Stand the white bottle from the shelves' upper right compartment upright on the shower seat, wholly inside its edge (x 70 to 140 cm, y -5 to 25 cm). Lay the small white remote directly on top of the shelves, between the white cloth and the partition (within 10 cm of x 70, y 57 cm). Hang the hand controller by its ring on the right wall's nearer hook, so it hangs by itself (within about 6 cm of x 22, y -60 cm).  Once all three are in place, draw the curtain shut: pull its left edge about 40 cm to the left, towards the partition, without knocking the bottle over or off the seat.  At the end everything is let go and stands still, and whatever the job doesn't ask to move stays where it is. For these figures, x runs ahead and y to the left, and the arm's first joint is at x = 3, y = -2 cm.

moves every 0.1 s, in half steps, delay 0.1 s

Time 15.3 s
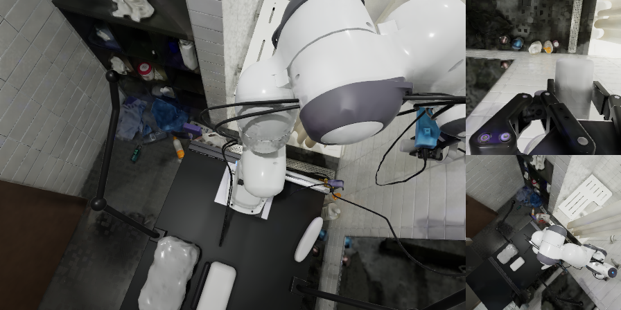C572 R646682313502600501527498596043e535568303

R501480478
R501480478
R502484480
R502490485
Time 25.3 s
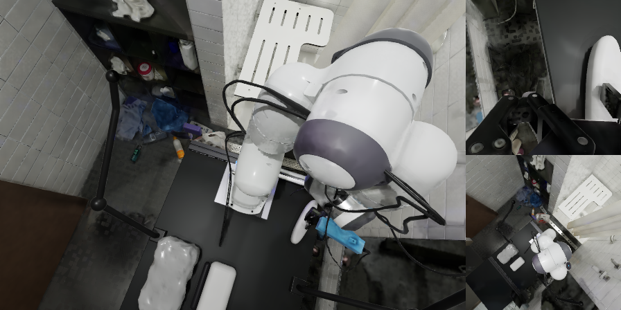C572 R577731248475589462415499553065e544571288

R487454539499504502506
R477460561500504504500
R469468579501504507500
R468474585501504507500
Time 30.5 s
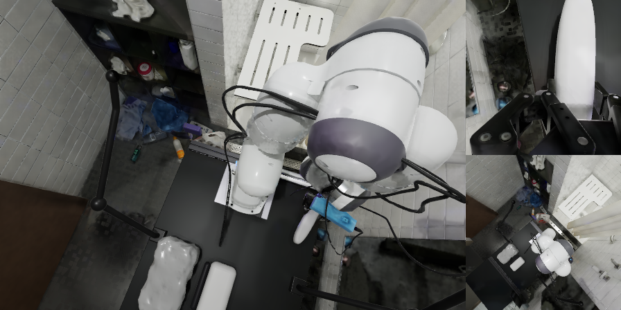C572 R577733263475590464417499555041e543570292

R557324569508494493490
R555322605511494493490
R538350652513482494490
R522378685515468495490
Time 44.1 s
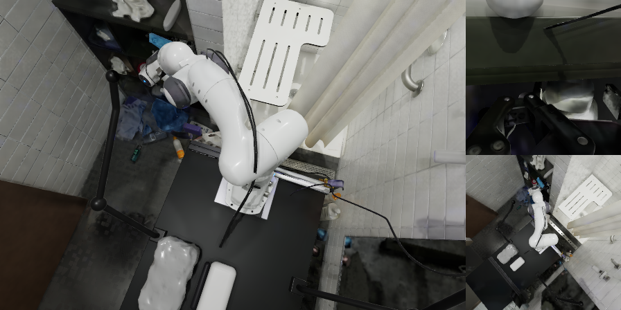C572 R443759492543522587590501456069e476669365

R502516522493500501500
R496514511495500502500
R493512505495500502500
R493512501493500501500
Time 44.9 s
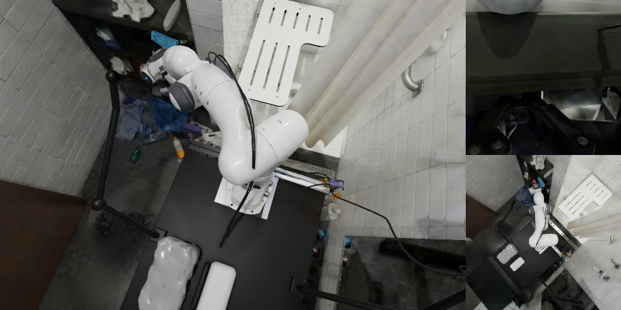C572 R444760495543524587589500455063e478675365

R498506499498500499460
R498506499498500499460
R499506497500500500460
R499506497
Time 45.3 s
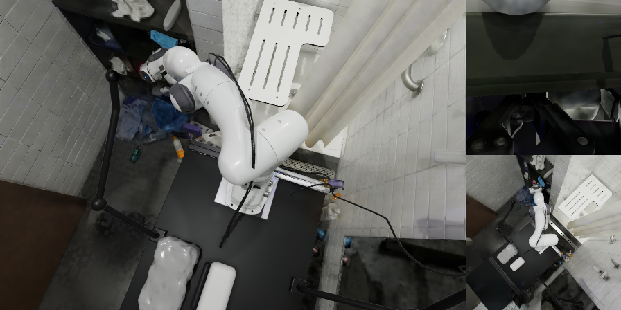C572 R444760495544524587589499455058e478677364

R500506496
R500506496
R500506496
R500506496
R500506496
R500506496
R500506496
R500506496
R500502496
R500498496
R500494496
R500490496
R500486496
R500484496
R500484496
R500484496
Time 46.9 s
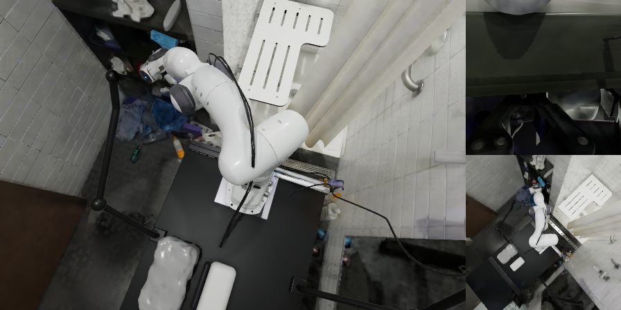C572 R444760495544524587589499455058e479677364

R498482492
R495482488
R489480475
R483476465
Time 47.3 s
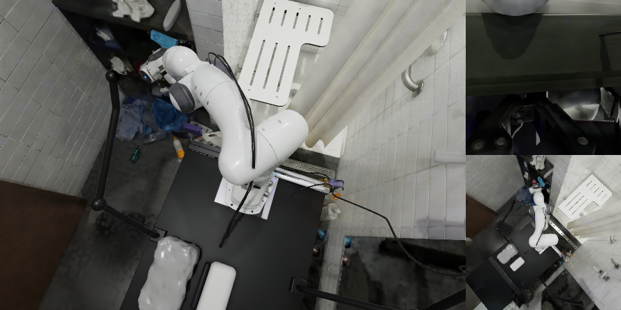C572 R443760495543525587589500455058e478675364

R477472448
R473468434
R472462420
R472456411
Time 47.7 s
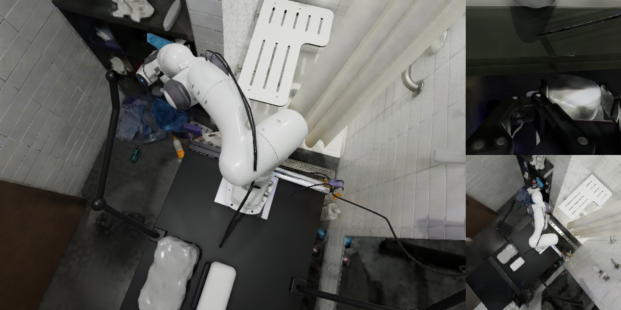C572 R438760488542526587590501457058e474668364

R475452406503504495490
R476446404503504495490
R506448396503512495490
R536450387506520494490
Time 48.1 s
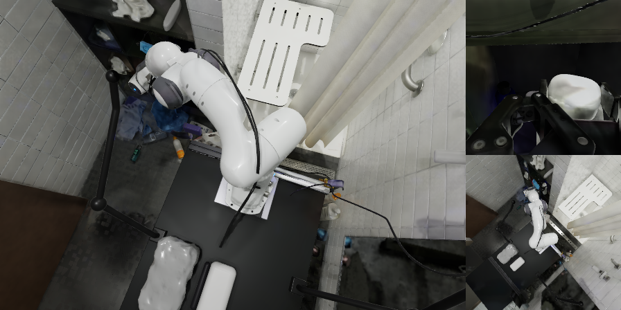C572 R432760476542528587590501456058e469660361

R588462386506530494490
R626472388507538492490
R657480398507540492490
R670484411507540492490
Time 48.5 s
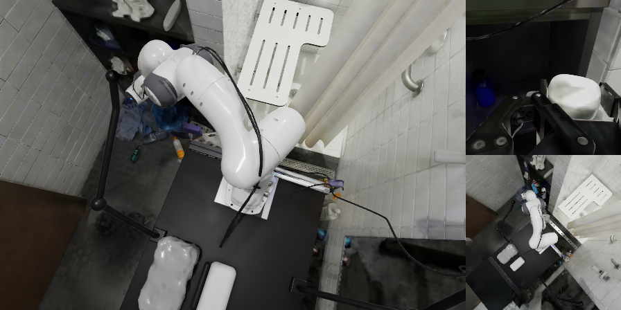C572 R441763460553529579583500444058e466653359

R677488423507538492490
R681488433507534492490
R682488442507530492490
R681488444506526494490
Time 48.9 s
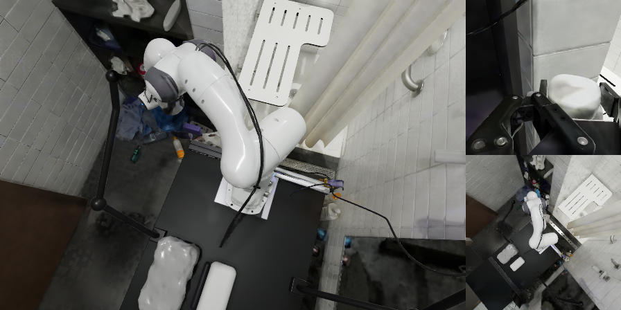C572 R465770448568528568571499430058e468650362

R679490448506520494490
R677492451506514494490
R677494467505506496490
R675496484
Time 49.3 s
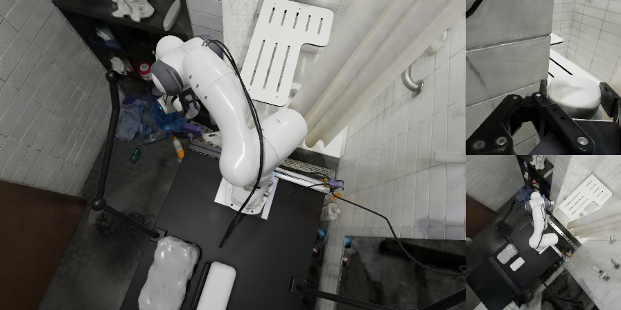C572 R491777439576527560562499422058e472649366

R671492519505490498490
R668492545505486498490
R658490578504480498490
R647490602504476498490
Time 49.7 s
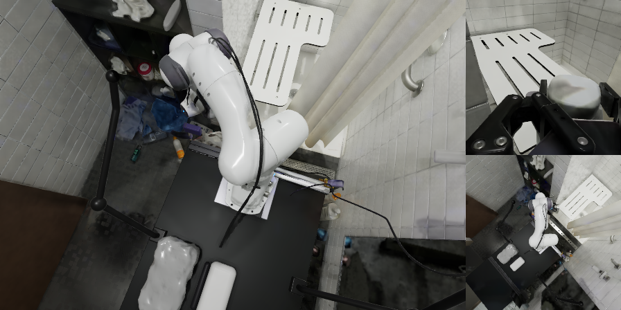C572 R519782441574526562565499424058e480649371

R631492625504470498490
R619492639504464498490
R609494652505460498490
R603496659505458498490
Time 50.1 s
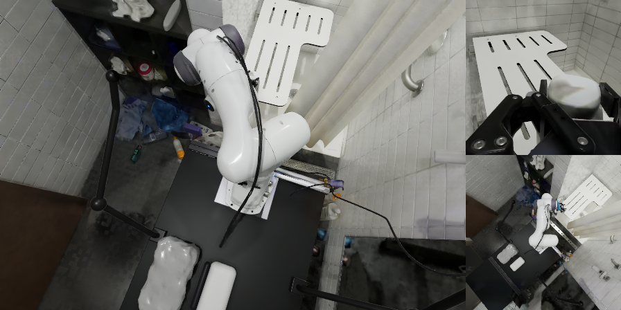C572 R537783456565527571574499433058e488652375

R593498652506458497490
R584500644506460497490
R559500614506468497490
R538500591505474498490
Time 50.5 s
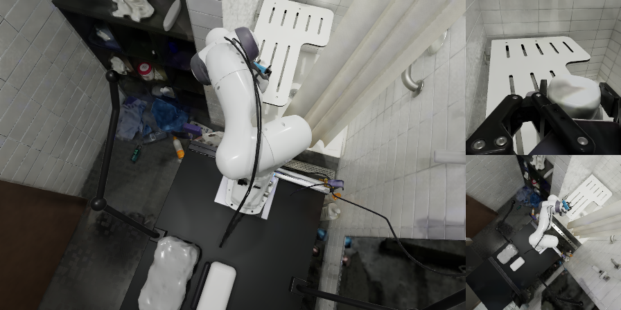C572 R553784474551527581585499447058e498658379

R512496564505482498490e543524509
R495490545505486498490e528510504
R490486534505490498490
R490482529505492498490
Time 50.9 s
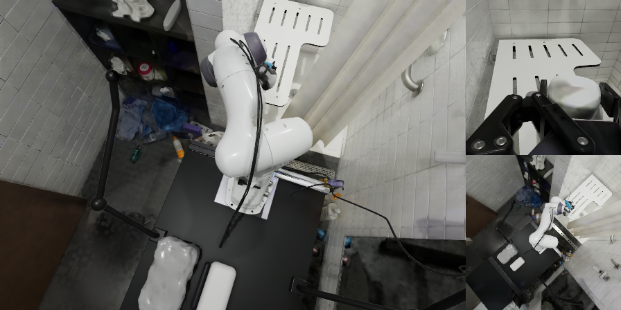C572 R557786480546527585588499453058e504663380

R494480527505494498490
R497478526505494498490
R500480521505496498490
R504484514
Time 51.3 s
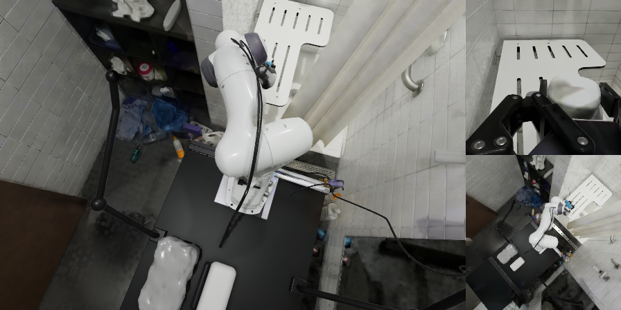C572 R556785483544526586589499455058e505663380

R503488506
R500492500
R497494498
R495496497
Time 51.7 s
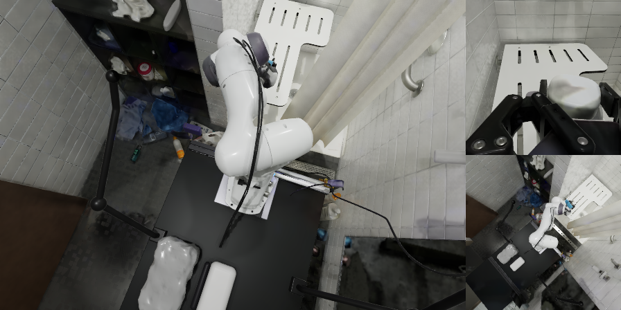C572 R556784484543525587590500455058e506663380

R498496496
R499494497
R502494497
R502496497
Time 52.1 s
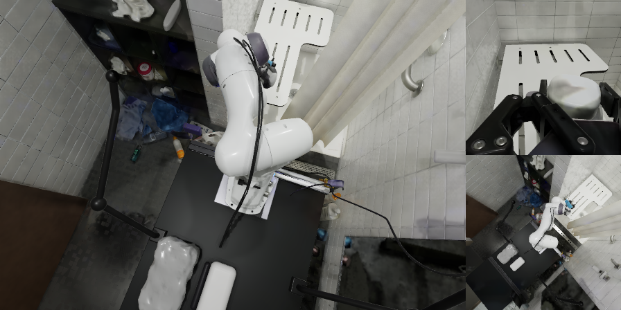C572 R556784484543524587590500455058e506663380

R501496494
R500498496
R500498496
hold
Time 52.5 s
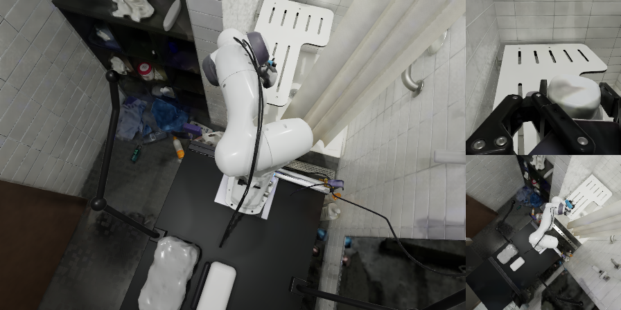C572 R556783484544525587589500455058e506663381

hold
R496500500
R495500502
hold
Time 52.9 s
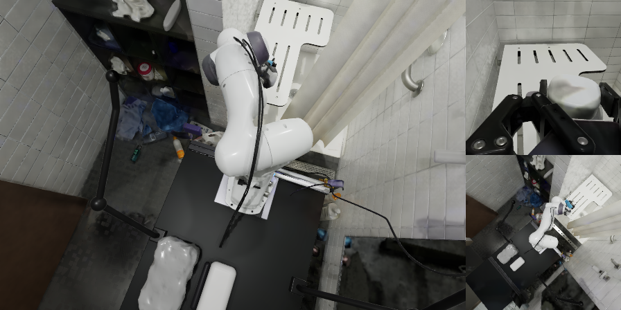C572 R556783484544525587589500455058e506662381

hold
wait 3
R502508508
R500516516
R499528527
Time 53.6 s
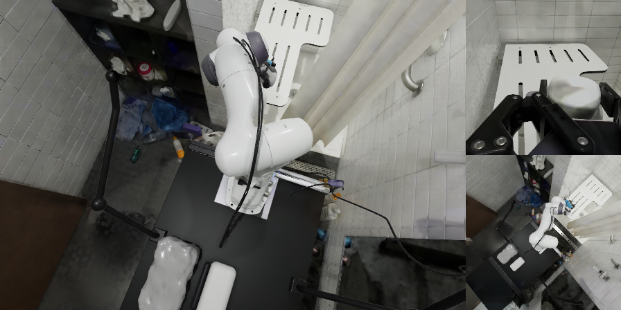C572 R555783484543525587590499456058e506663380

R497540537
R500552537e556564495
R503562531e561572493
R508564523
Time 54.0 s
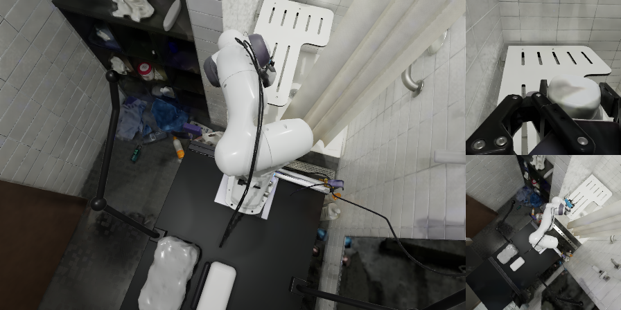C572 R554785487543524587590499456058e508665380

R511558518
R507548516
R502542513
R499534511e532536493
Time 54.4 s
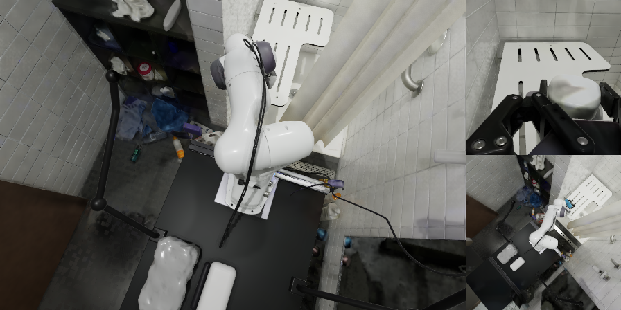C572 R555789488544524586589499455058e513670380

R497528510e529530493
R500524509501500503526
R505518507501500503526
R505518507502500501526
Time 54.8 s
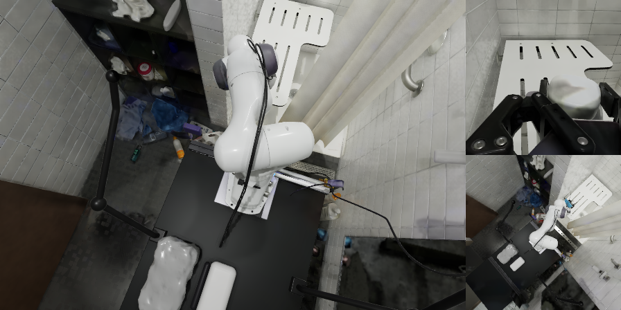C572 R554791489544525586589499455061e515672380

R502518504501500503520
R498522499499500502512
R495520497
R495514497
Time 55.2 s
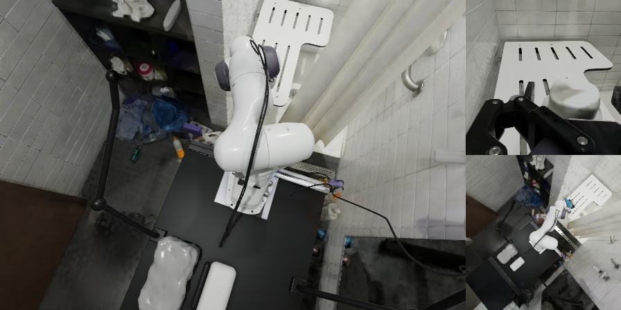C572 R555792490544524587589499455084e516673379

R496506500
hold
hold
hold
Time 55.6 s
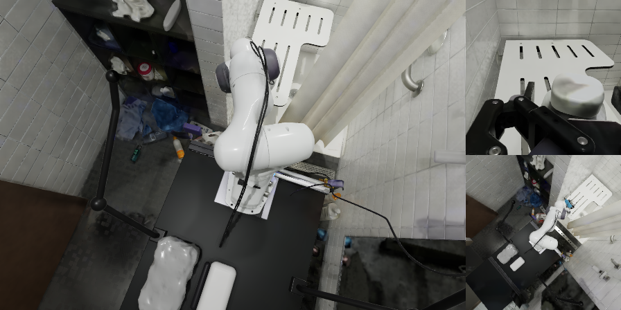C572 R555794490544524587589500455084e517675379

hold
hold
hold
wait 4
R501496498
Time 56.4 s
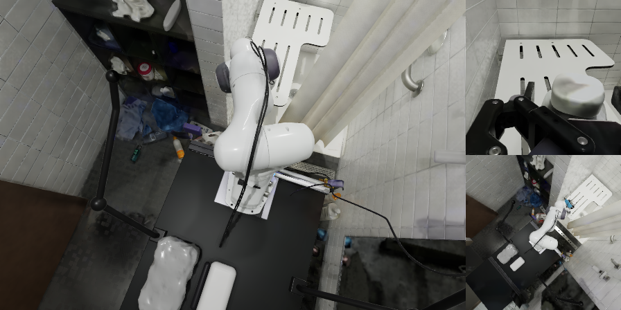C572 R555794490543524587589499455084e517675379

R501496498
R498492492
R494488483
R485478466
R474468453
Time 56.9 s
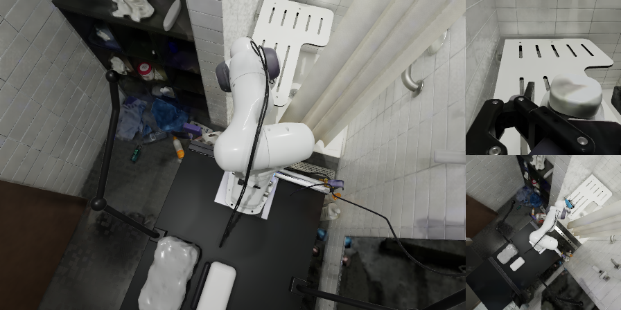C572 R555793489544525586589499455084e516673379

R465456441e461416517
R460446433e455406514
R468438411506498501500
R481432392509498500500
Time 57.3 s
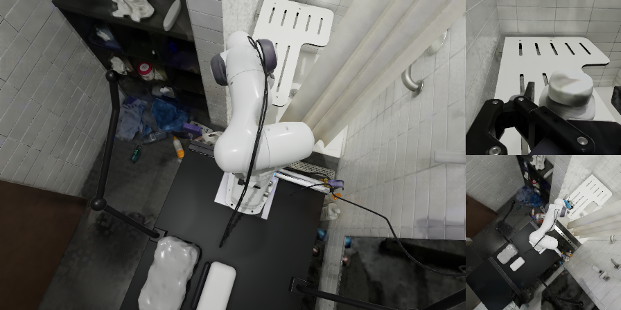C572 R552790483544526586589498455084e512665381

R501424365510500499500
R514420345512500500500
R526414329513500498500
R532408323513498498500
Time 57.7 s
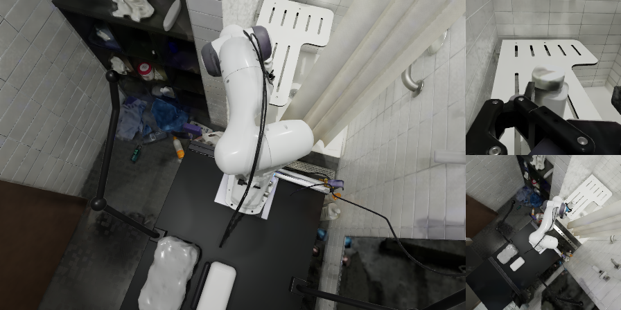C572 R553784465546524586588498453084e506654382

R540404325514498496500
R547400329515498497500
R567398345515498497500
R585398358515498497500
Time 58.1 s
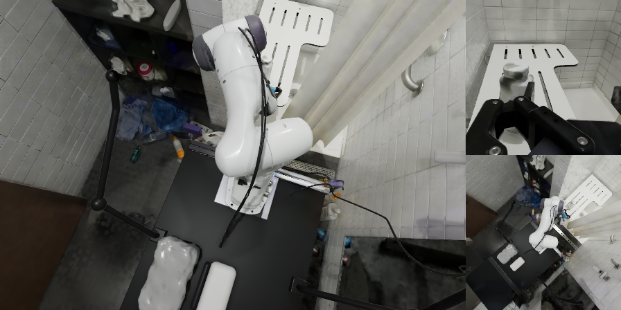C572 R560775439547520586588498452084e501645381

R612402384515498497500
R630408406517498498500
R643416430517496498500
R653424445517496498500
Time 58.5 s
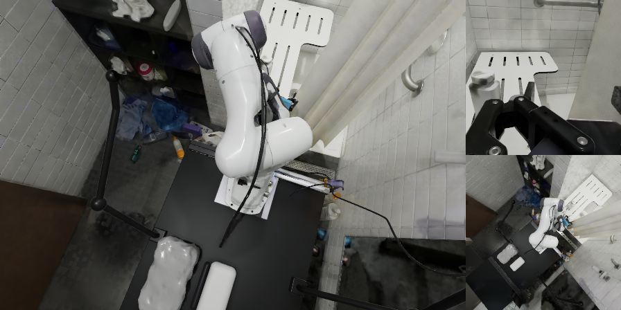C572 R580762418550515585587497450084e503643381

R647438457517496498500
R638450463515496497500
R601466479514494499500e524554507
R569476491512492500500e505554503
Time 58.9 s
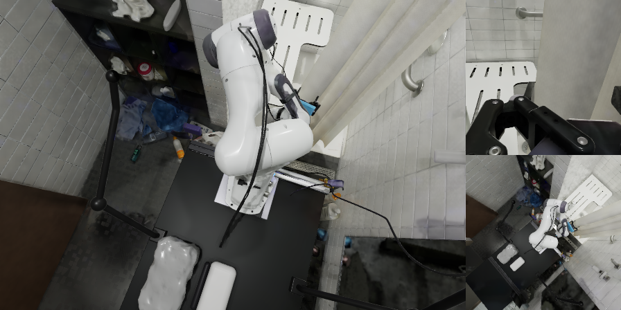C572 R600755410552512585585498448084e509644382

R530486508510490499500
R503492523510488499500
R492492530510488499500
R492490530510488499500
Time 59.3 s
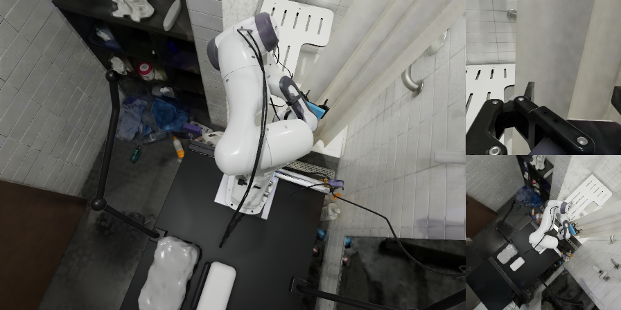C572 R607754406553511584585498447084e511648383

R493490528510488499500
R497490526510490499500
R498492520507492499500
R499496513505494498500
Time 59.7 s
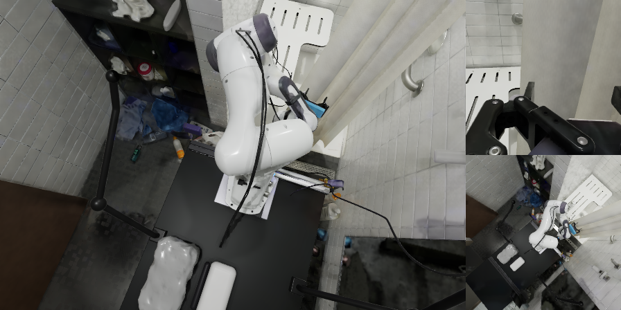C572 R607753408551509586586500449084e510649383

R499498506
hold
hold
R501496498
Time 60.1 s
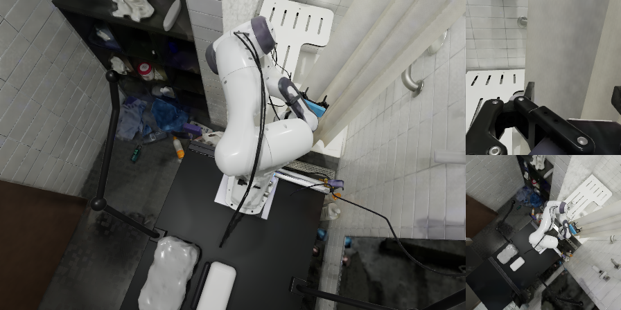C572 R606753410548507587588500452084e509651382

R501496498
hold
hold
hold
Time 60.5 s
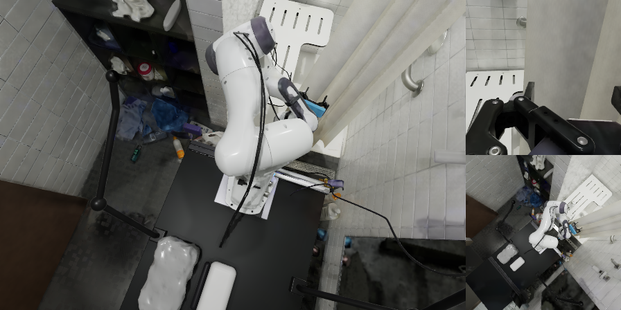C572 R607753410548507587587500452084e509651382

hold
R507498516500498500500
R516496532500496500500
R527496554503492499500
R534500570500490500500e503522499
R537510572497492501500e503526499
R539520568495494502500
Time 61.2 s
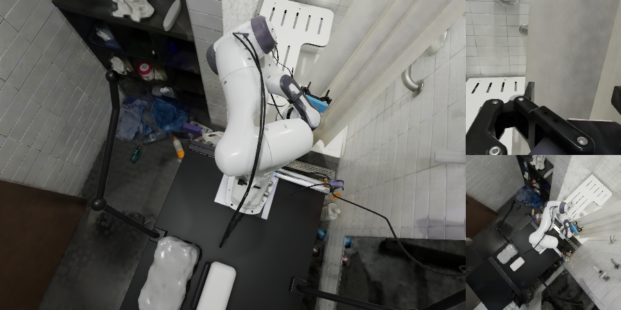C572 R610749417546503589589500454084e510652382

R532524562494496503500
R528526555494496503500
R522526542494498503500
R520524530494498503500e499522497
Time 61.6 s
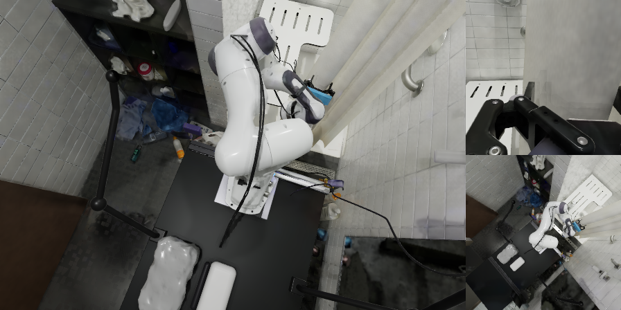C572 R614749426545502589589500455084e510654382

R516524516494500503500e498520499
R513522510492500502500
R509520505492500502460
R505518503494498503460
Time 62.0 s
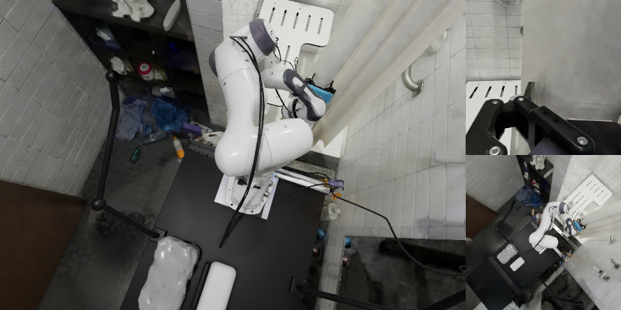C572 R615750428545503589589500455083e510655382

R505516503494498503460
R506516501495500502460
R506516501495500502460
R504516500495500502460
